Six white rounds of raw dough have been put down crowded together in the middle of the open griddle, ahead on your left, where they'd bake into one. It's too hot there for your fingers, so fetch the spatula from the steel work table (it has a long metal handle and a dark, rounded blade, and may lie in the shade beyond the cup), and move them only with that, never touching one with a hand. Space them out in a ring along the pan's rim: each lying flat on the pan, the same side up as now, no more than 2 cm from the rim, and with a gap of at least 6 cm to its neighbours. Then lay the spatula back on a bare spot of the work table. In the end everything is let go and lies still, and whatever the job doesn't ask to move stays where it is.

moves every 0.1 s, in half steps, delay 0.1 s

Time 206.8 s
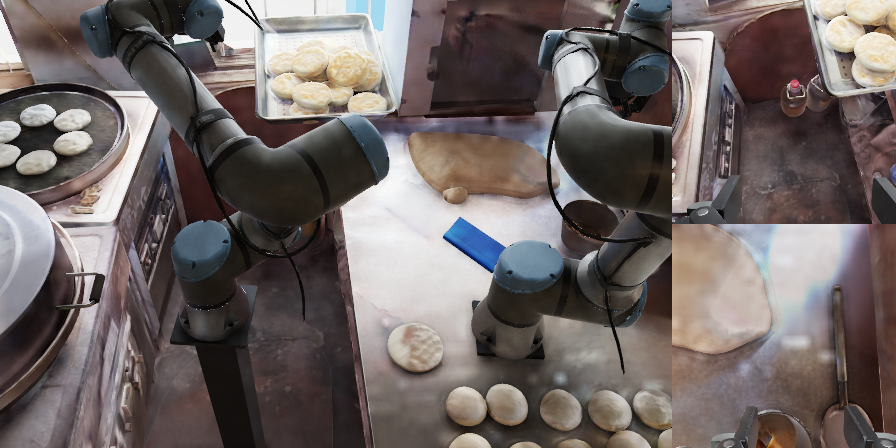C545 R657707533512598518599488501055 L428666549502587549600501494088

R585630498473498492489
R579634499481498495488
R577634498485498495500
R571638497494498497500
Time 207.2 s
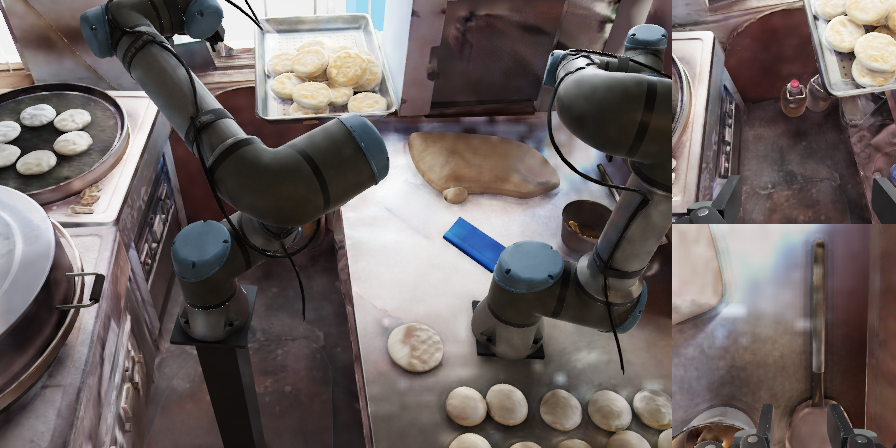C545 R673731533516599503599484505039 L428666549502587549600501494088

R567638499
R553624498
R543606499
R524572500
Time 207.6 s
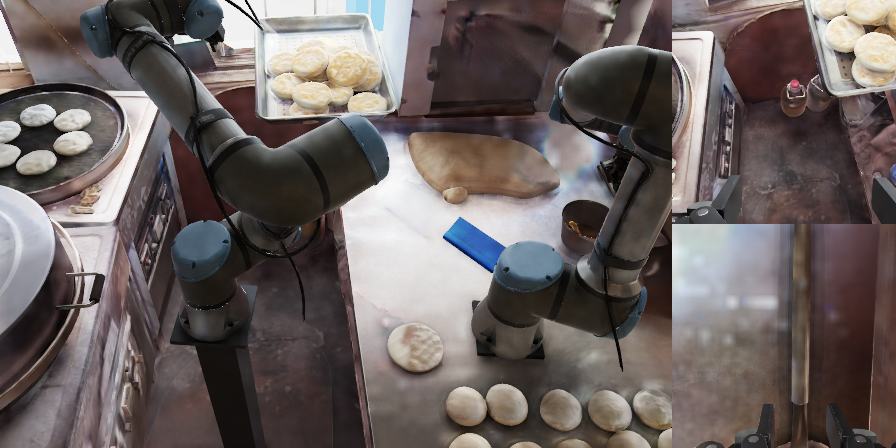C545 R684754533517598501598483506038 L428666549502587549600501494088

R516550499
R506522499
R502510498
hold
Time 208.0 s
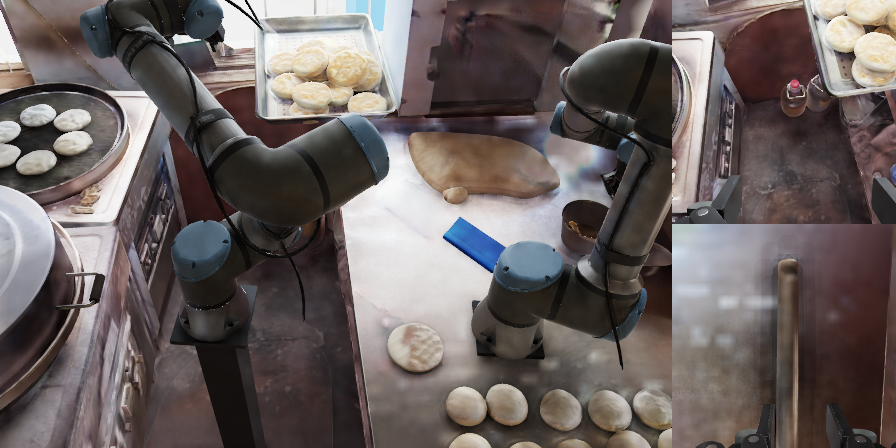C545 R687763532517598501598483506038 L428666549502587549600501494088

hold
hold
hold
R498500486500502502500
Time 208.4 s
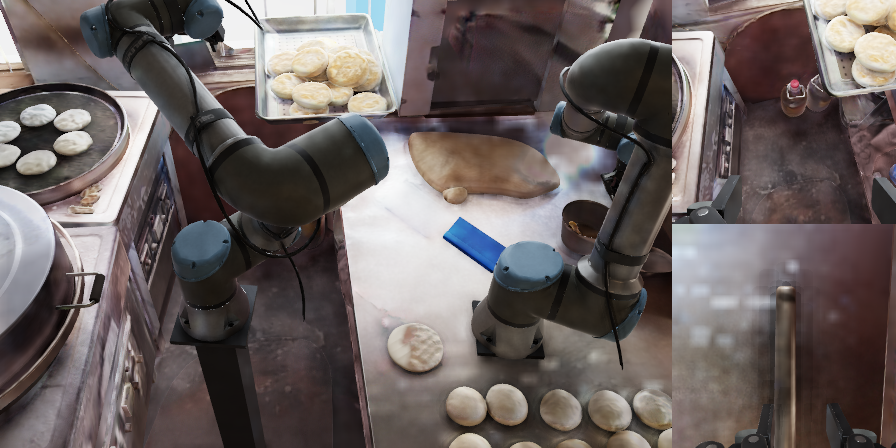C545 R687763532517598501598483506038 L428666549502587549600501494088

R498502473499502506500
R497508443499504516500
R498514425498504524500
R499518433499504520495
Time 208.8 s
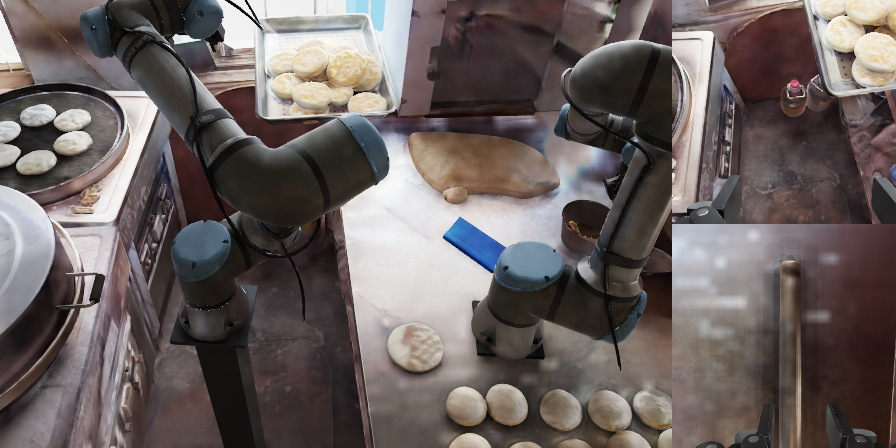C545 R686764526511599500599489504038 L428666549502587549600501494088

R499520457499500508495
R499514484500500500495
R499508492
hold
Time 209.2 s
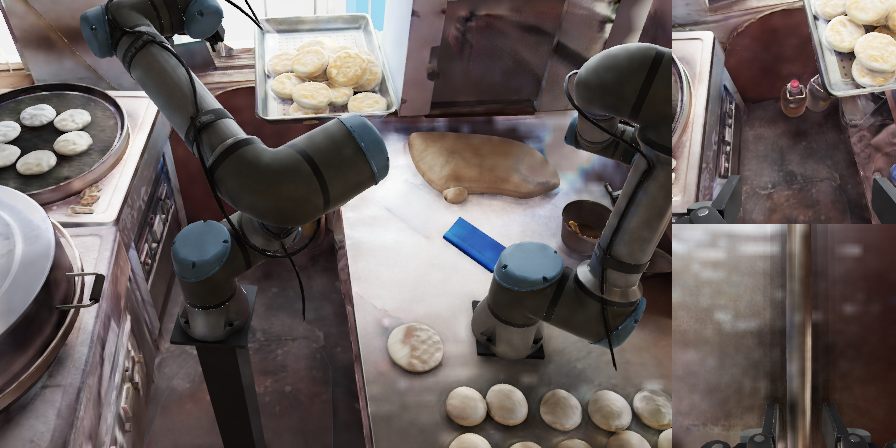C545 R686767519505600500600495503033 L428666549502587549600501494088

hold
R502502500
R502504500
R502506500
R500506500
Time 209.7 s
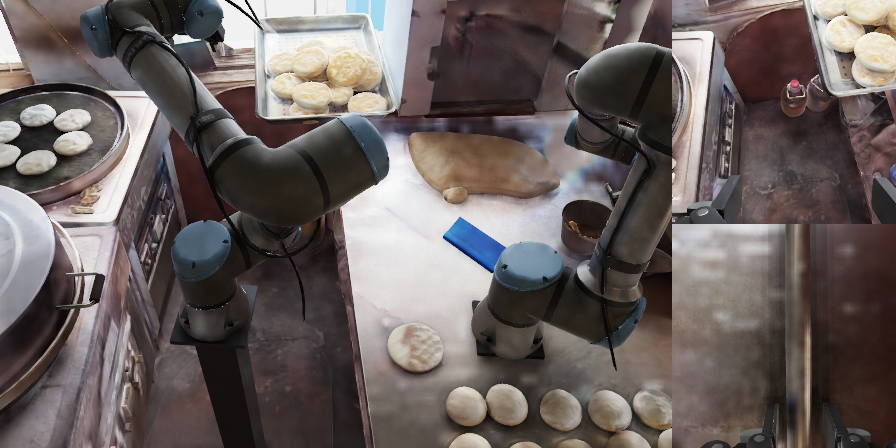C545 R686767519505600500600495503033 L428666549502587549600501494088

R500506500
R498506500
R500504500
R500504500
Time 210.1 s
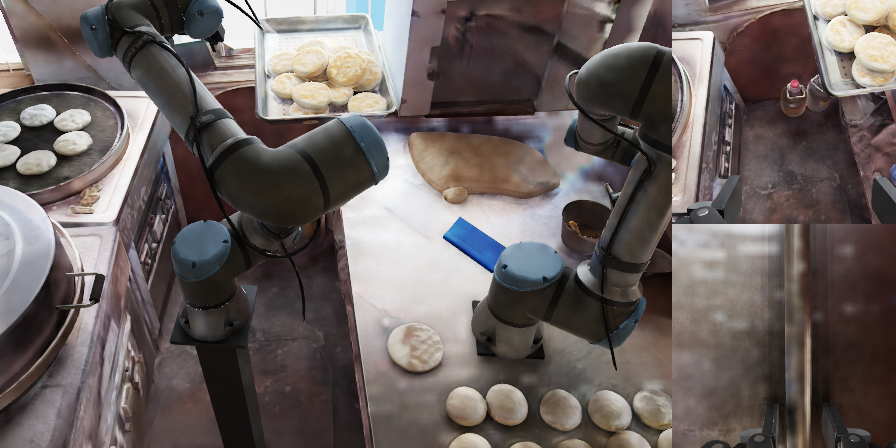C545 R686768519505600500600495503033 L428666549502587549600501494088

R500504500
R500506500
R498506500
R500506500
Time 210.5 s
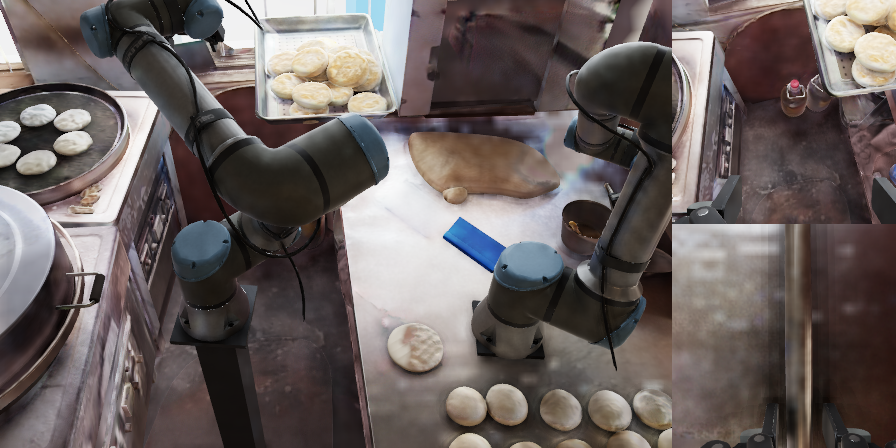C545 R686769519505600500600495503033 L428666549502587549600501494088

hold
R500504500500500500490
R500500500500500500490
R500500500500500500490
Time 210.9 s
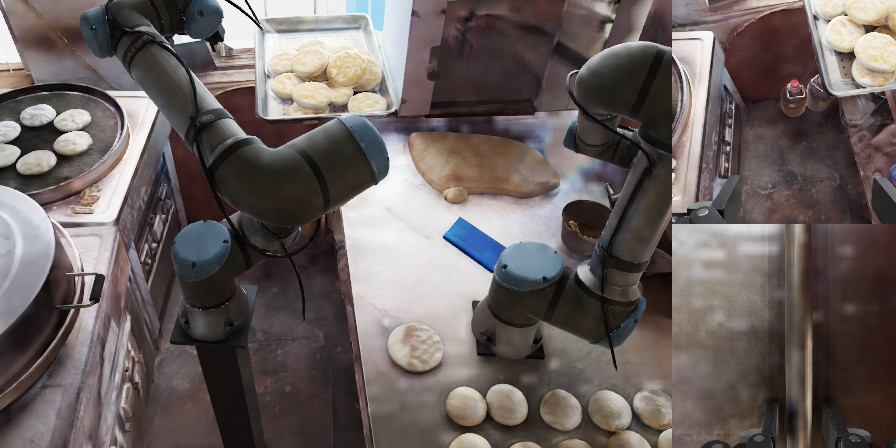C545 R686769519505600500600495503028 L428666549502587549600501494088

R498496498
hold
R498496498500500500477
R500500500500500500477
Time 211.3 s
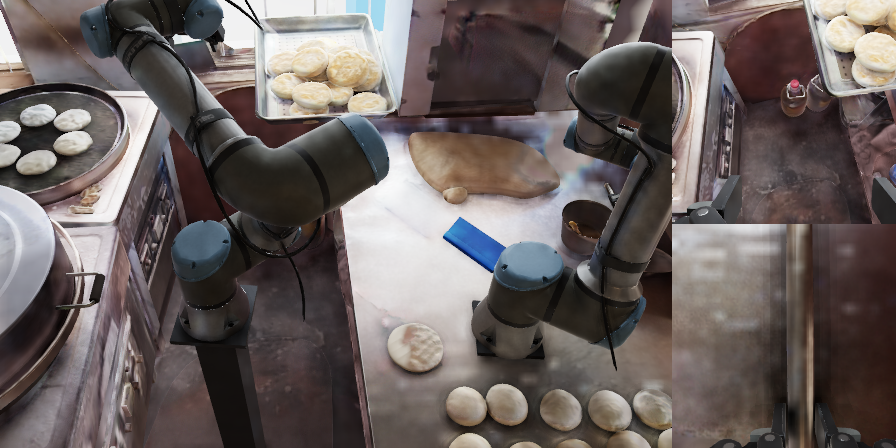C545 R686769518505600500600495503023 L428666549502587549600501494088

R500500500500500500477
R500500500500500500482
R500500500500500500482
R500500500500500500482
R500486502
R499474504
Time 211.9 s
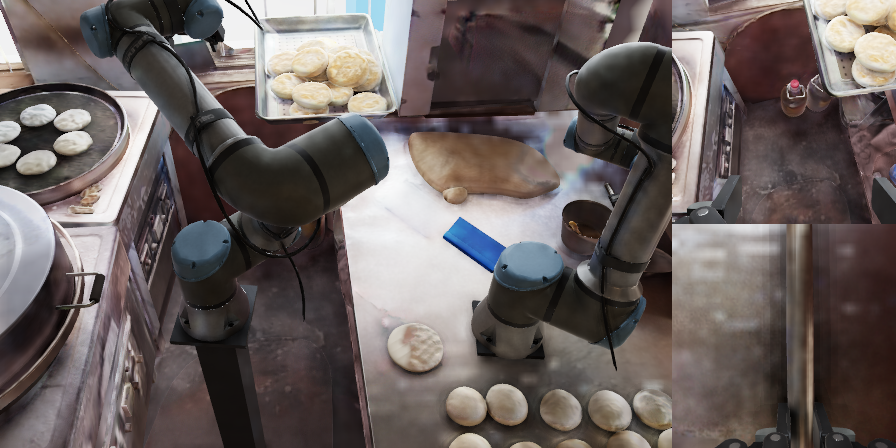C545 R686769518505600500600495503017 L428666549502587549600501494088

R498438512
R495414517
R481380531
R465366539
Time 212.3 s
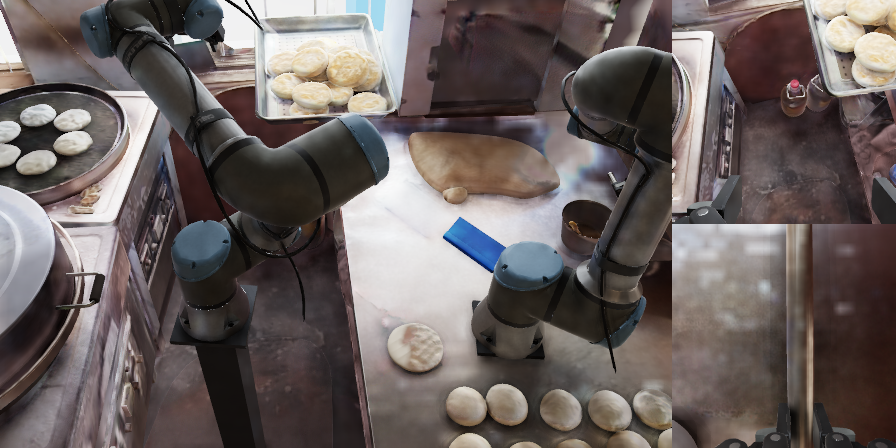C545 R685758520505600499600495503017 L428666549502587549600501494088

R435364550502484498490
R413376551502468500490
R393406547500442500490
R388424543500428500490
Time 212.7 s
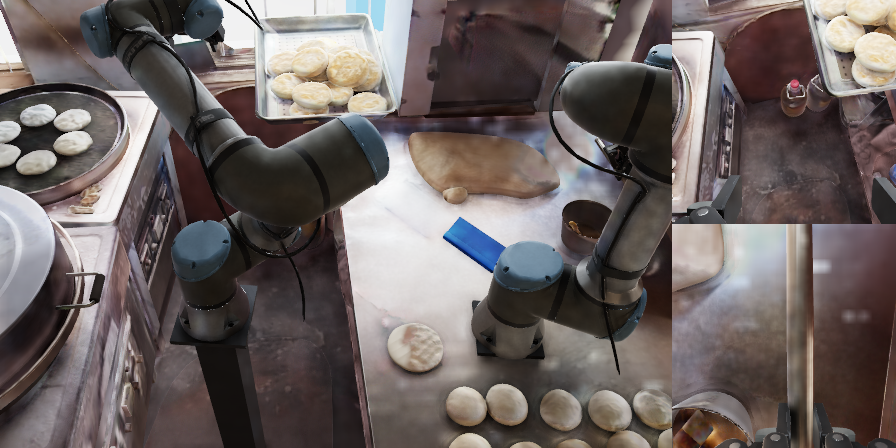C545 R673735528505600500599495516017 L428666549502587549600501494088

R377446535500416498490
R370454529500416500490
R364468525500418500490
R365474523500418500490
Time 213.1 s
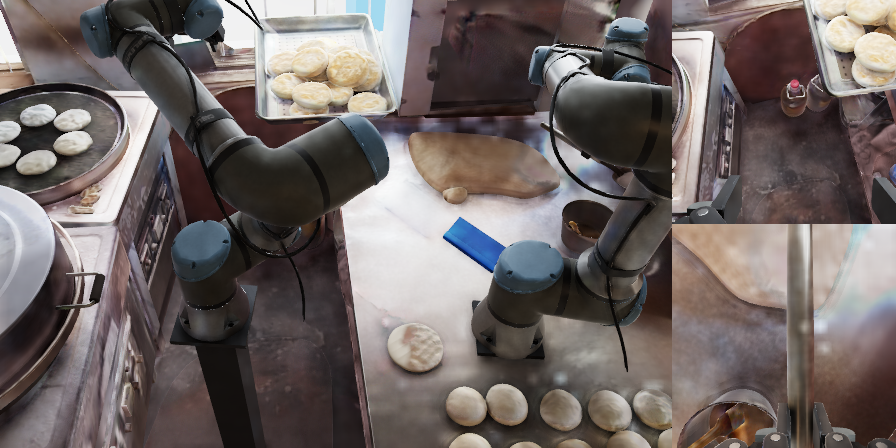C545 R650725534504600503579495562017 L428666549502587549600501494088

R365482519500418500490
R365484519500418500490
R366492517500418500490
R364496514500418500490
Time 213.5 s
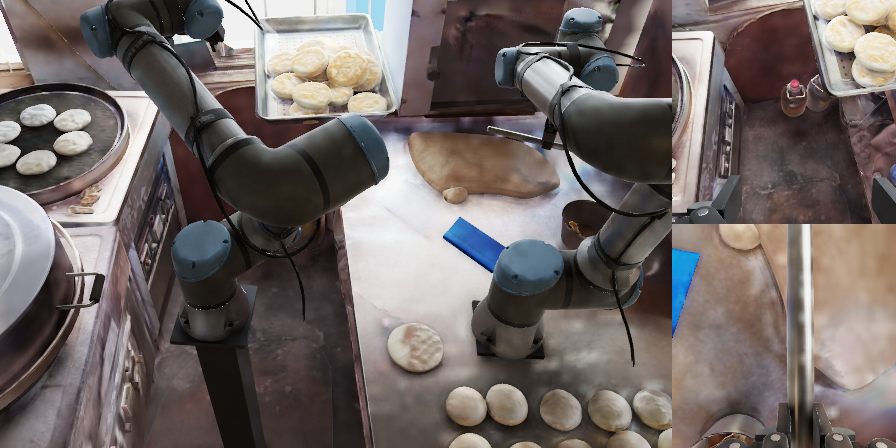C545 R626722538503600504538495593017 L428666549502587549600501494088

R365500510500418500490
R365502510500418500490
R363506510500418500490
R363508510500418502490
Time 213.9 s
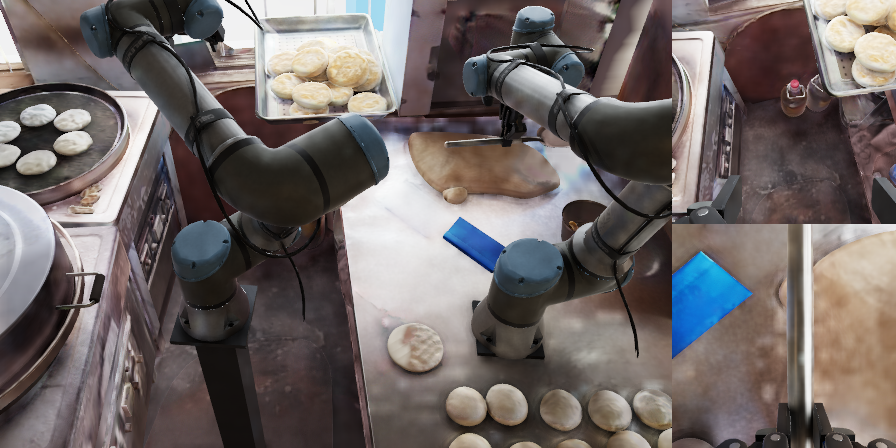C545 R601722541500600505486495599017 L428666549502587549600501494088

R363514508500418502490
R365518506500418500490
R363524506500416500490
R361528506500418500490
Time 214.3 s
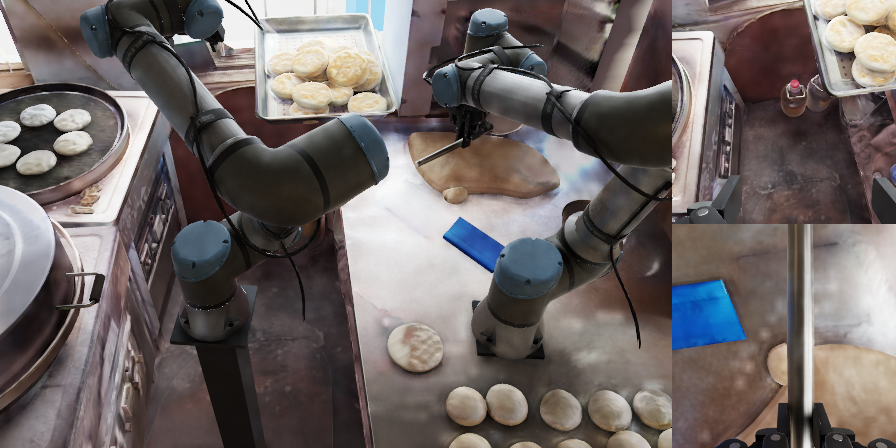C545 R576725542497600504439495579017 L428666549502587549600501494088

R359536507500418500490
R357544505500418500490
R360564504500420500490
R362576504500426502490
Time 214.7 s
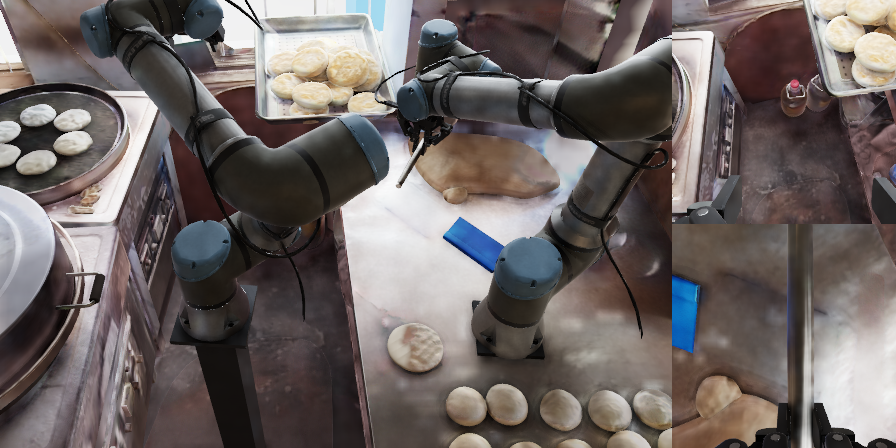C545 R551732543496600502407496538017 L428666549502587549600501494088

R386602504500446500490
R406620503500462500490
R445622499500482500490
R470610499500492500490
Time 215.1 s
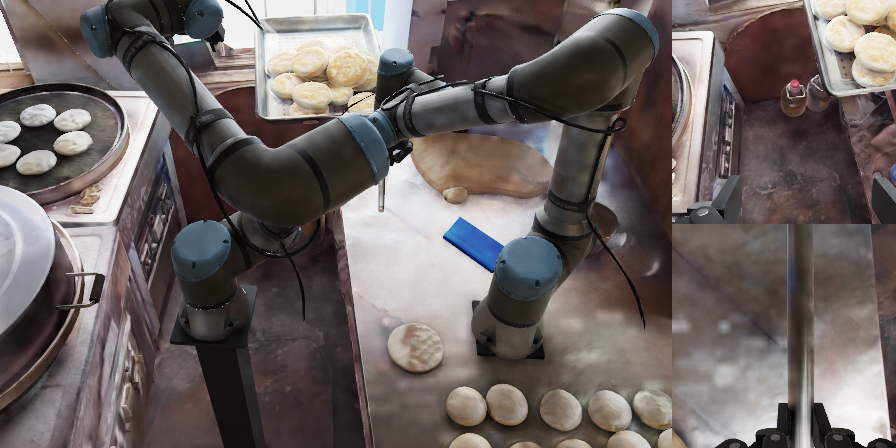C545 R531751544495600500400495506017 L428666549502587549600501494088

R492576499
R494552499
R498522500
R500510498
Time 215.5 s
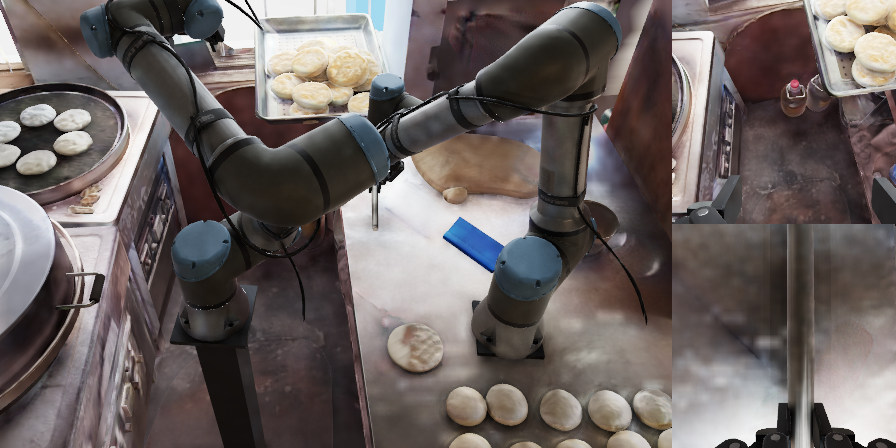C545 R529764544495600500400495504017 L428666549502587549600501494088

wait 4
R498500502
R498502500
R498504500
R500506500
R502508500
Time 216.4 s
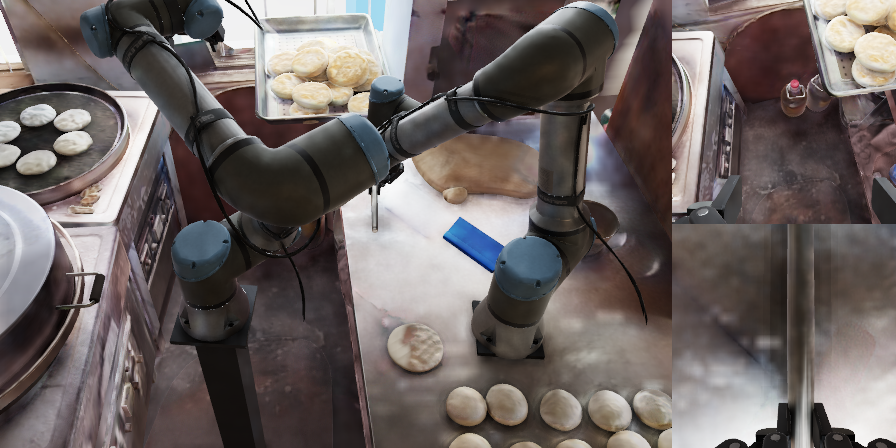C545 R529765544495600500400495504017 L428666549502587549600501494088

R502508500
R502508500
R502508500
R502508500
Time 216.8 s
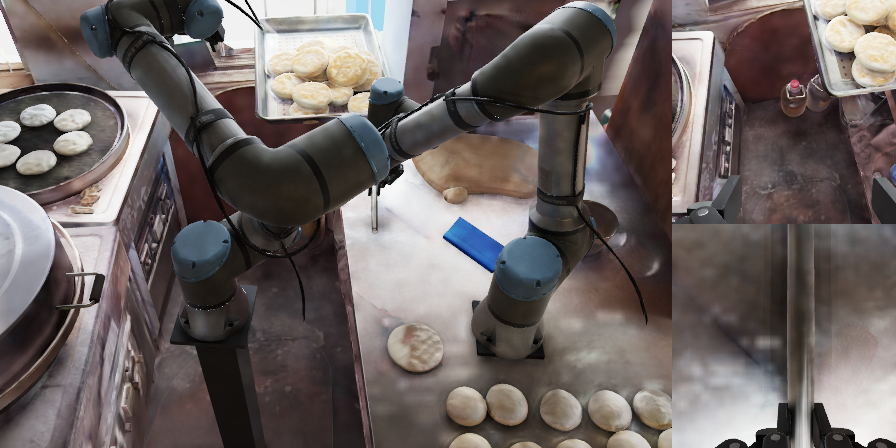C545 R529766544495600500400495504017 L428666549502587549600501494088

R502506500
R502506500
R502506500
R502506500
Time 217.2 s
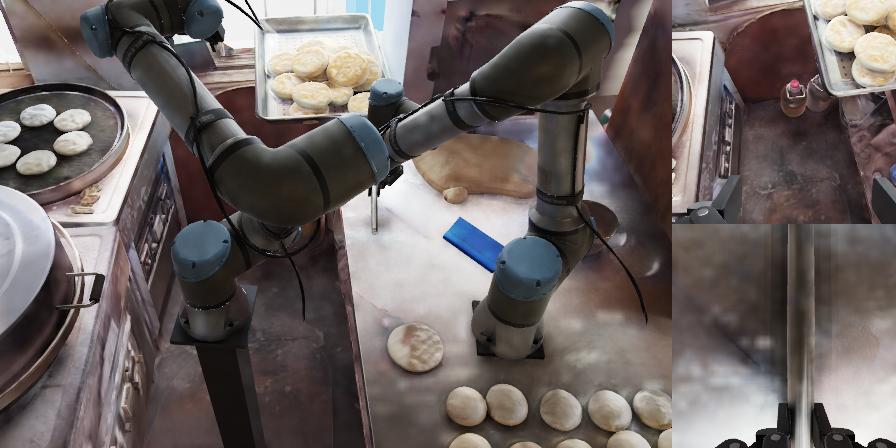C545 R529767544495600500400495504017 L428666549502587549600501494088

R502506500
R502508500
R502506500
R502506500
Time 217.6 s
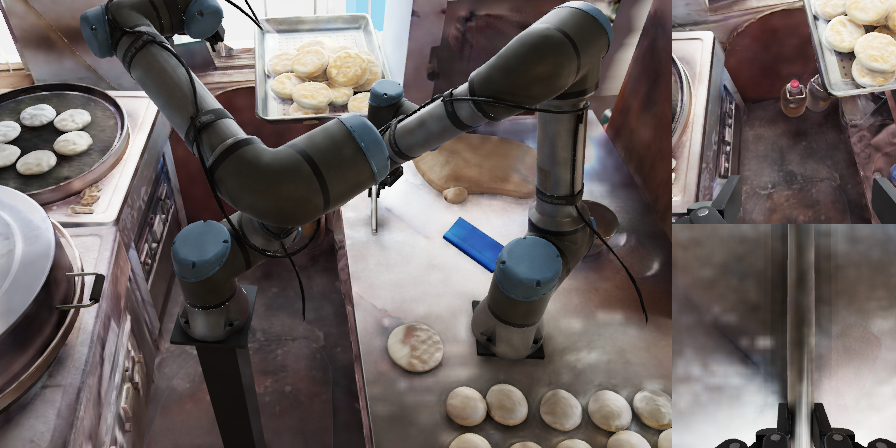C545 R529768544495600500400495504017 L428666549502587549600501494088

R502506500
R502506500
R502506500
R502508500
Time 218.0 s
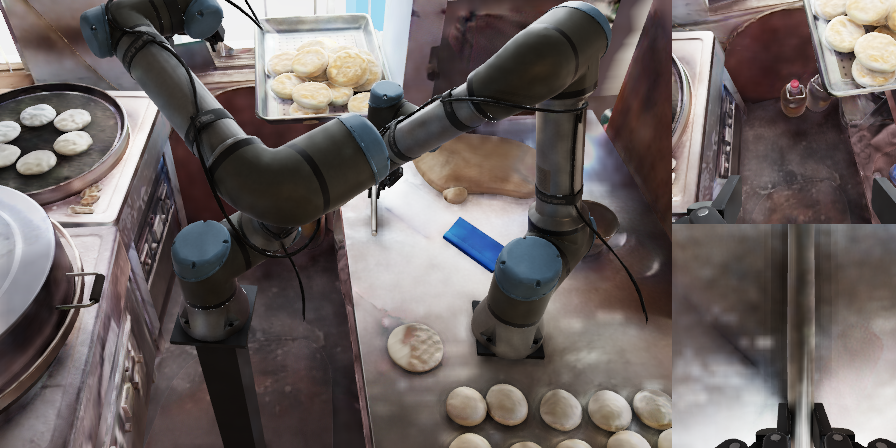C545 R529768544495600500400495504017 L428666549502587549600501494088

R502506498
R502506498
R502506500
R500504500
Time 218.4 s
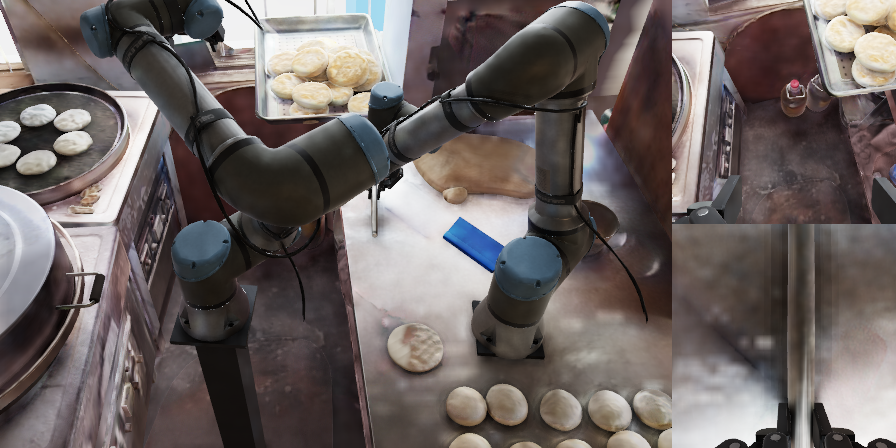C545 R529769544495600500400495504017 L428666549502587549600501494088

R502504500500500500519
R502502500500500500519
R500500500500500500519
R500500500500500500511
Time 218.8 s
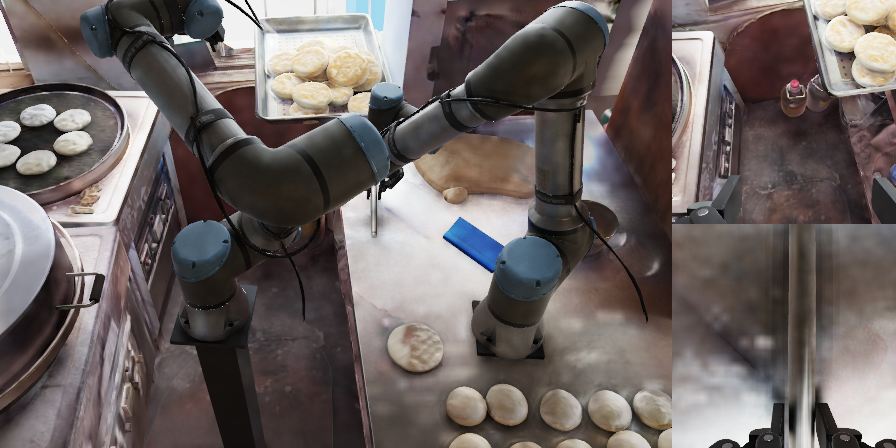C545 R529769544495600501400495504030 L428666549502587549600501494088

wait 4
R500488500
R502474500
R508438499 L511504498
R514412500 L523506496
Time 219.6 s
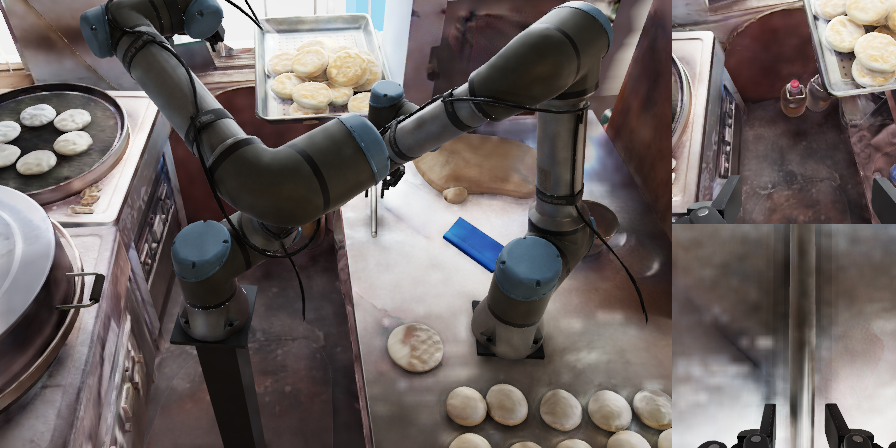C545 R529767543495600500400495504036 L428666549502587549600501494088

R536380500500506500521 L553518488
R553368498500512500521 L576526484
R578364496500518500536 L607542475504500501500
R590372494502520500524 L622550471506500499500
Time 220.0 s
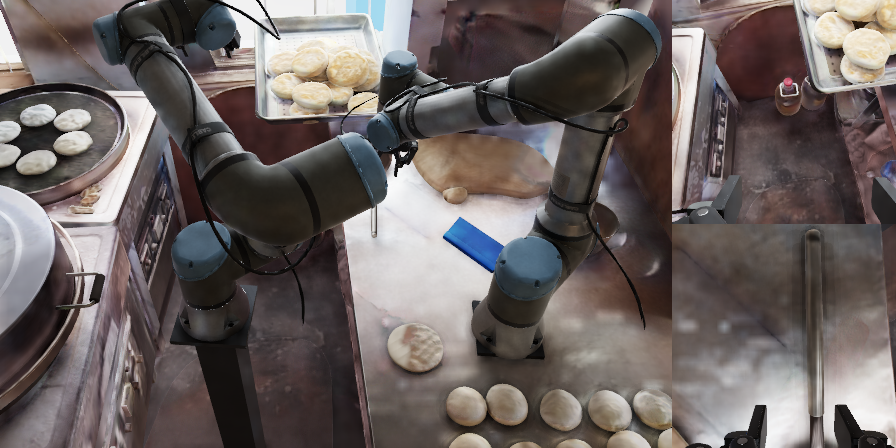C545 R536746543495600500400495508052 L439669547502587550600501494088

R608386493502524500528 L633560465508500499500
R617394491502528502520 L631562467508500499500
R625406490500532502514 L631568465510498500495
R630410489500532502500 L629572466511498498495
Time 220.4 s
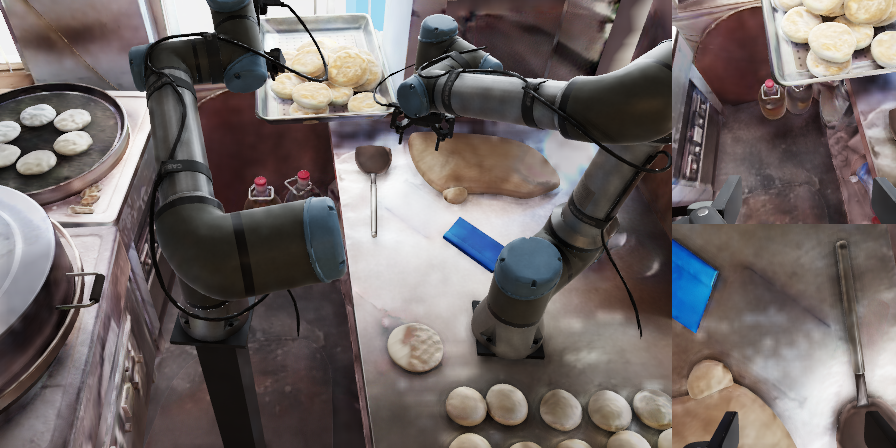C545 R556725542495600502403495524084 L462680541502584554600501494087

R634420487500534500500 L627576466512498498488
R638426486500536500500 L625580468512500500492
R642434485500540500500 L623584467512500500485
R644438485500542500500 L621588469510500500491
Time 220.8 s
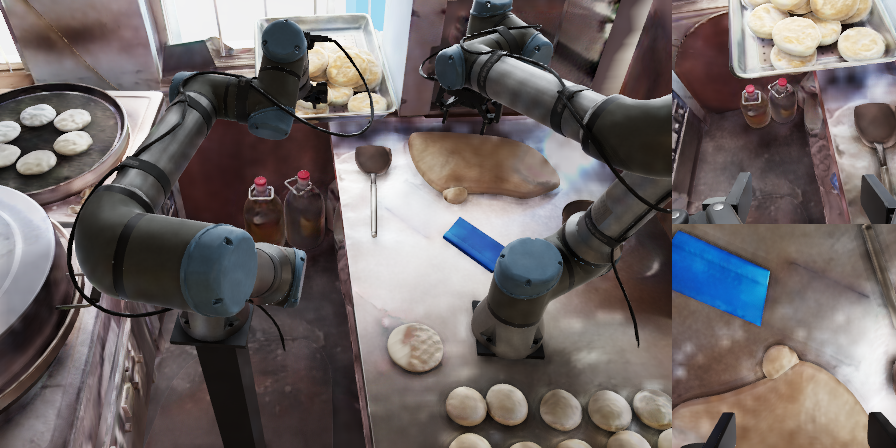C545 R581711539496600502411495544086 L485693535502580561600501495076

R647442483500544500500 L618592471512498498484
R644446485500544500500 L616596472512498500491
R630456487502538500500 L609602475512498500483
R611464488502534500500 L605606479510500500490
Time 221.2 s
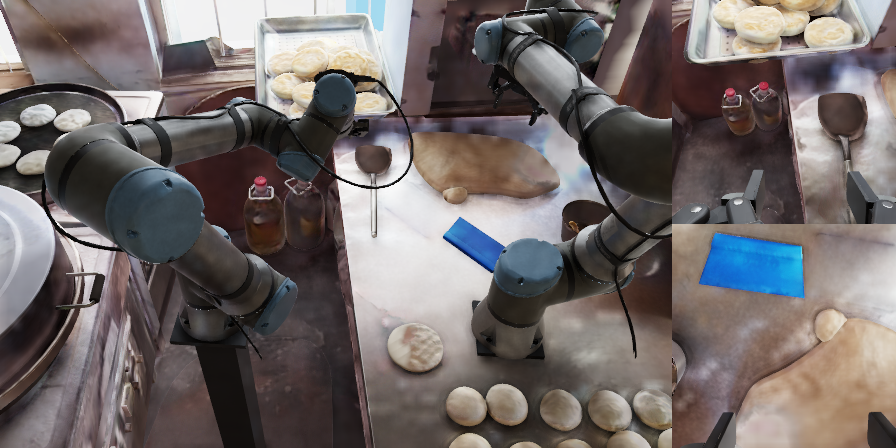C545 R607701536496600503426495567086 L507710530502575567600500496059

R577478490500522500500 L596614485508500499486
R552484494500516500500 L589620490506500499494
R521494497 L563614500504500501495
R508496499 L543602507
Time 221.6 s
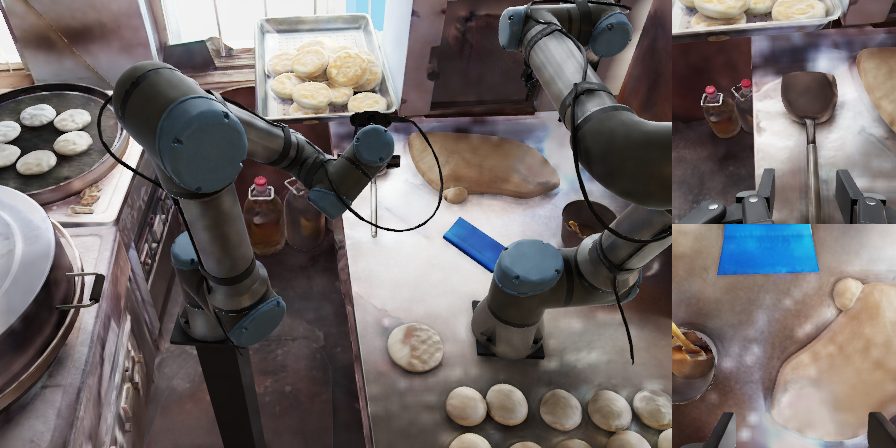C545 R620697535497600504436495576086 L524731528503571570600500496045

L518570511
L511548510
L501520504
L500510502
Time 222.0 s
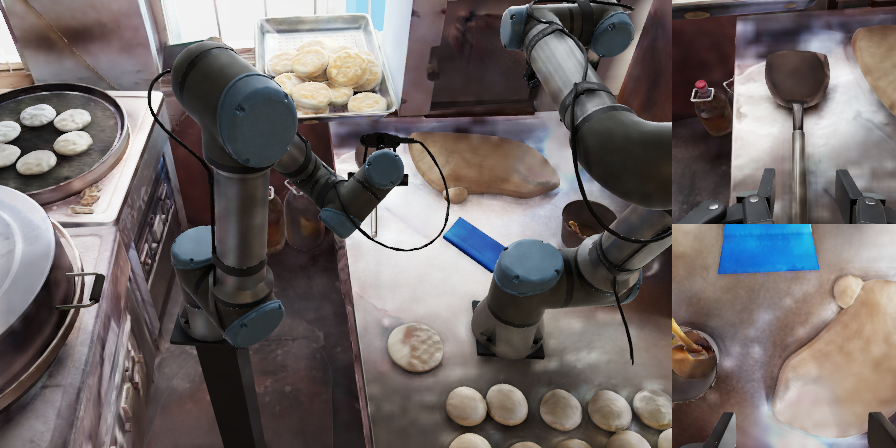C545 R621697535497600504436495577086 L528743529503571571600500496045

hold
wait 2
L501506508
L499512516
L502528537
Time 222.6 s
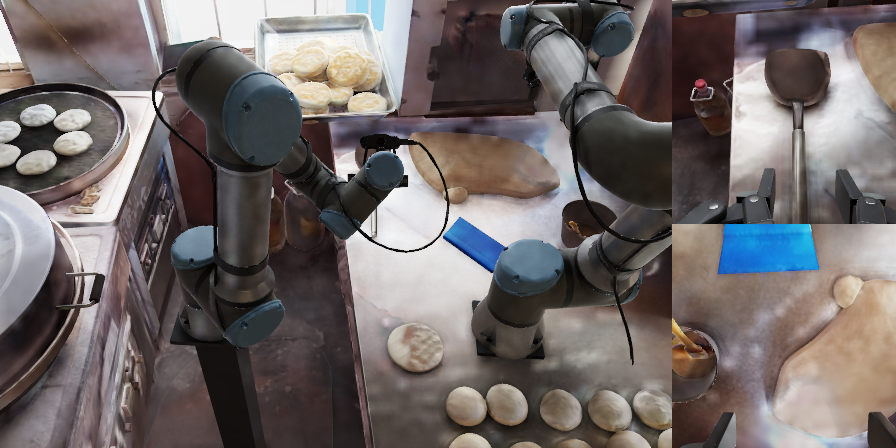C545 R621697535497600505436495577086 L528744530503571571600501496045

L504538553
L504552576500500500494
L503556584500500498494
L504558578500500500489
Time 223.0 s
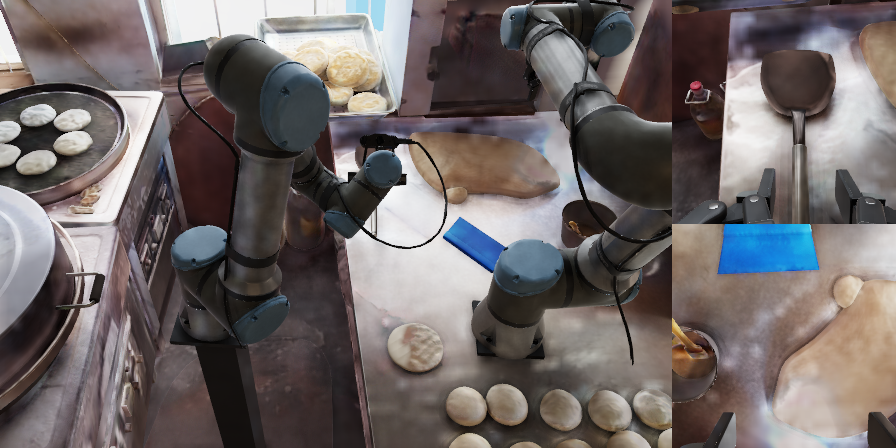C545 R621697535497600505436495577086 L529751540503571571600500496042

L504558563500500500494
L502546537500500500493
L501536520
L501516504
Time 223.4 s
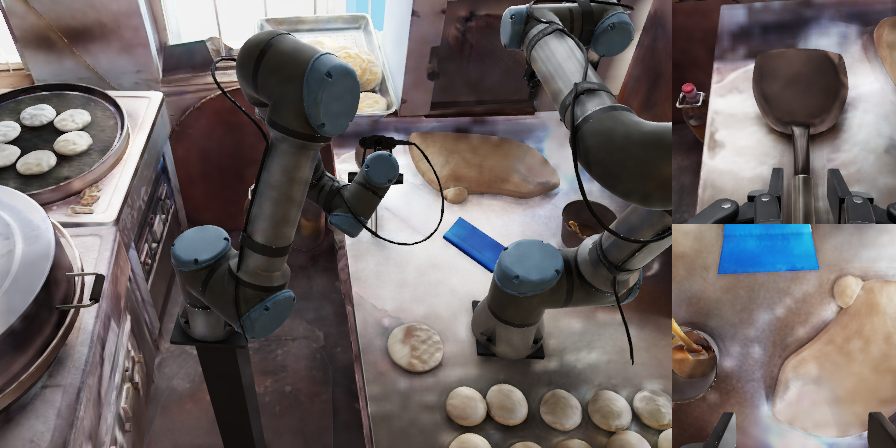C545 R621697535497600505436495577086 L529761551503571571600500496033

L500508502
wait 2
L500502500
L500504500
L500506500
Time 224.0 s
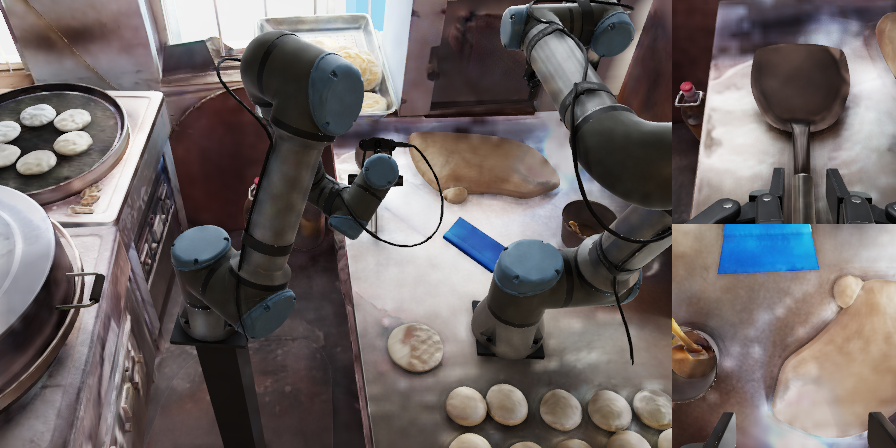C545 R621697535497600505436495577086 L529762551503571571600500496032

L500508500
L500508500
L498508500
L498506500
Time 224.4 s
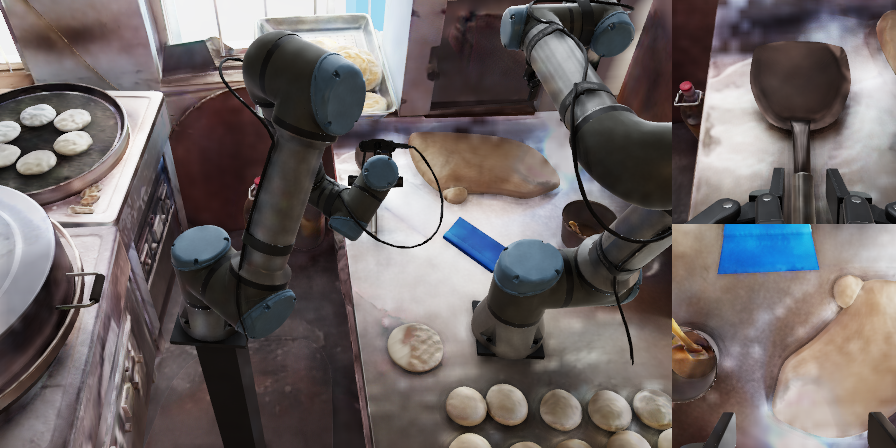C545 R621697535497600505436495577086 L529763551503570571600500496032

L498506500498498502500
L500506498
L500506500
L502504500
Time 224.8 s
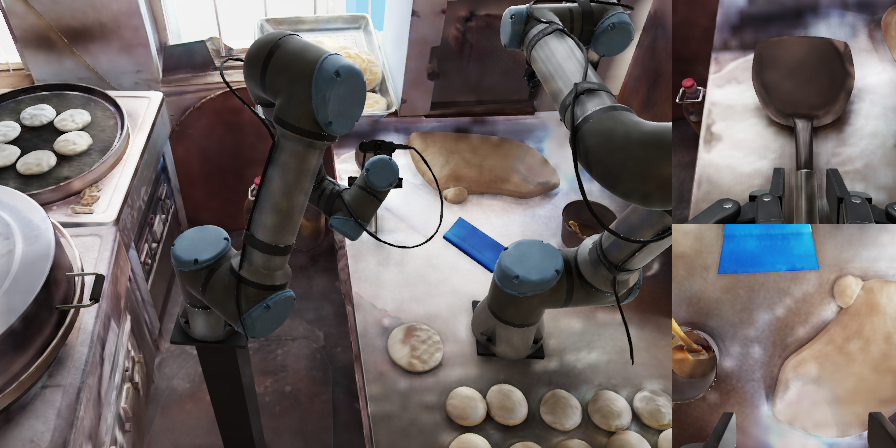C545 R621697535497600505436495577086 L529764551502571570600500497032

L500506500
L500508500
L500508500
L500508500
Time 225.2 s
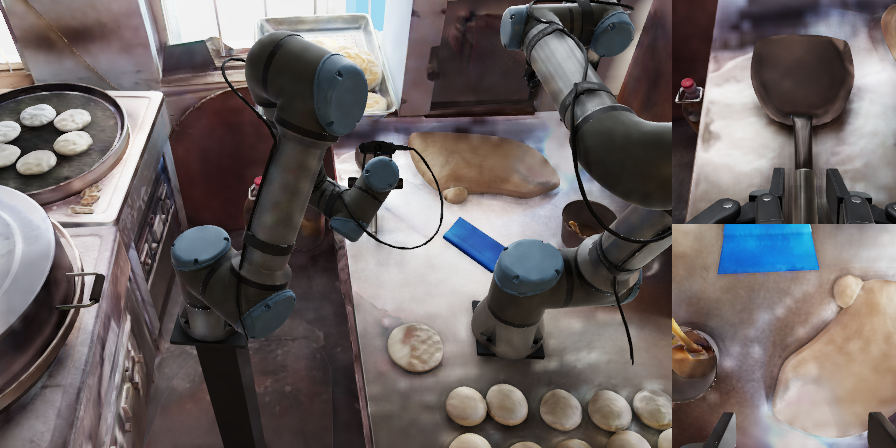C545 R621697535497600505436495577086 L529765551502571570600500497032

L500506500500500500489
L500506500500500500489
L500506500500500500489
L500508500
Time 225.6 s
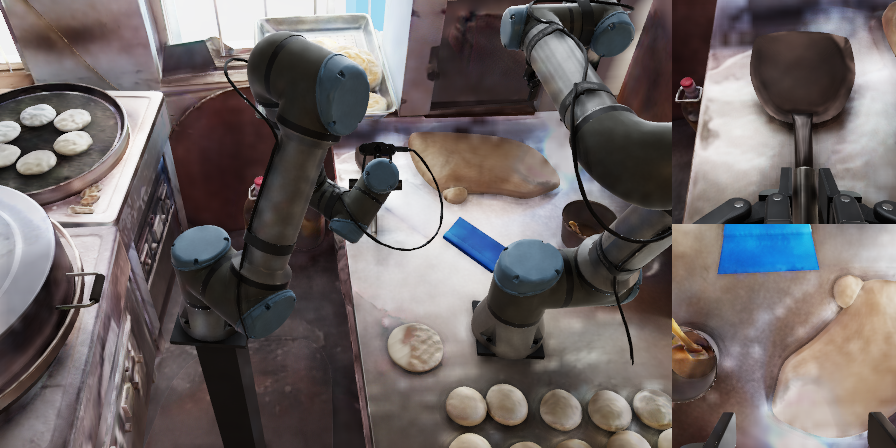C545 R621697535497600505436495577086 L529766551502571570600500497021

L500508500
L500508500
L500506500
L500506500
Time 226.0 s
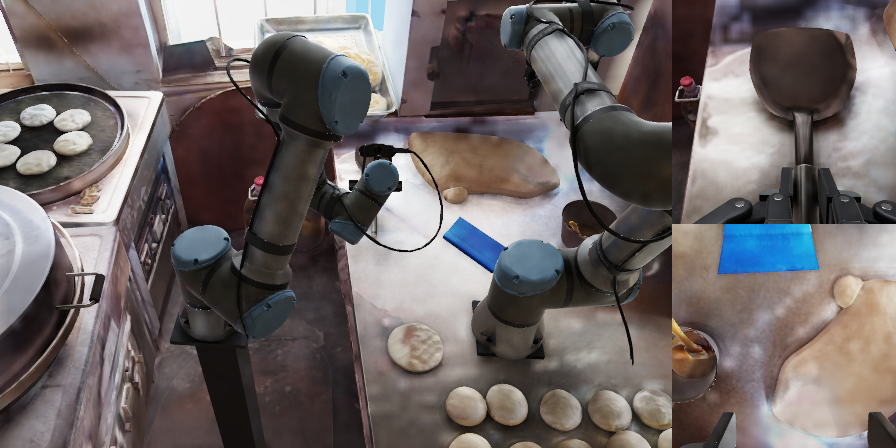C545 R621697535497600505436495577086 L529767551502571570600500497021

L500506500
L500506500
L500506500
L500506500
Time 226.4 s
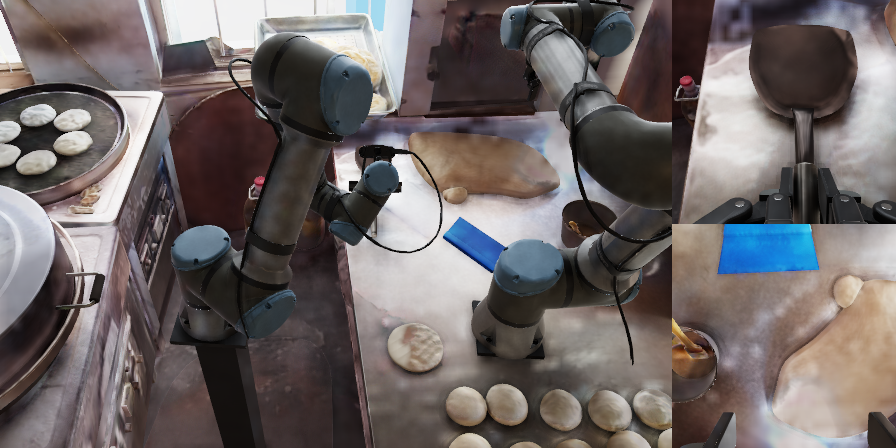C545 R621697535497600505436495577086 L529768551502571570600500497021

L500506500
L500506500
L500506500
L500500500
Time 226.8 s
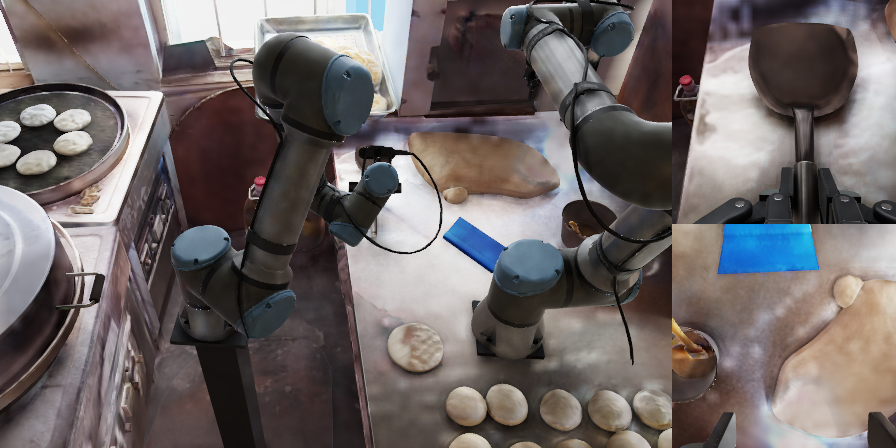C545 R621697535497600505436495577086 L529768551502571570600500497021

hold
L500498500
hold
L500500500500500500479
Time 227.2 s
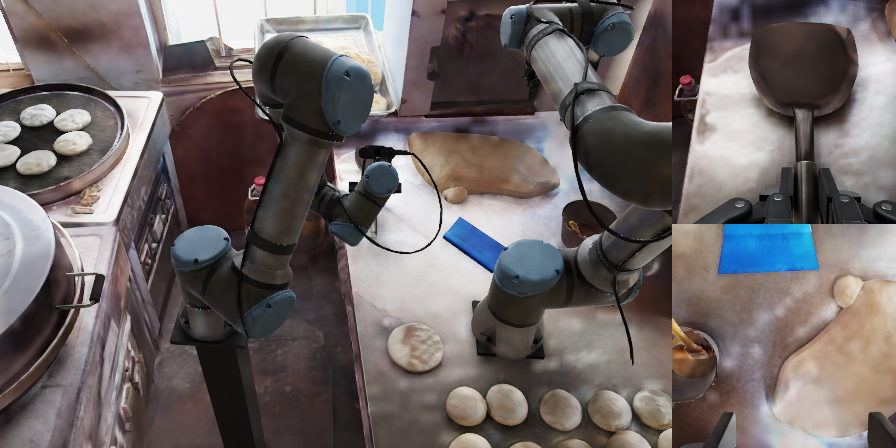C545 R621697535497600505436495577086 L529768551502571570600500497021

L500500500500500500479
L500500500500500498479
L500502500500500500482
L500500500500500500482
